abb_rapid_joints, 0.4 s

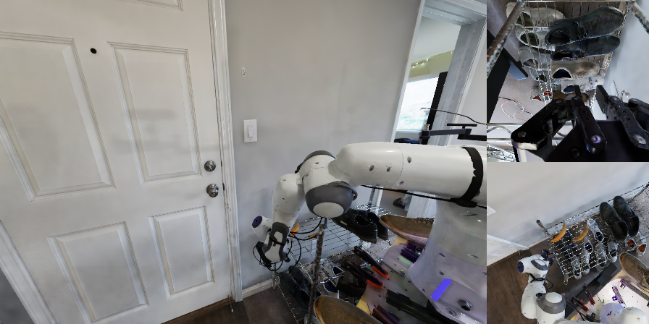R joints 40 85 -25 -87 9 146 132, 500 30 -266, -17 -51 -84, 95 -31 -1, 26. Camera 52 611 516, 80 -54 -27, -57 -82 -4
MoveAbsJ [39.9,84.9,-24.6,-87.5,8.8,145.7,132.3], vmax, fine, tool0;
g_MoveTo 25.6;

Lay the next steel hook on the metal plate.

MoveAbsJ [39.9,85.2,-24.6,-87.2,8.1,145.9,132.8], vmax, fine, tool0;
g_MoveTo 25.8;
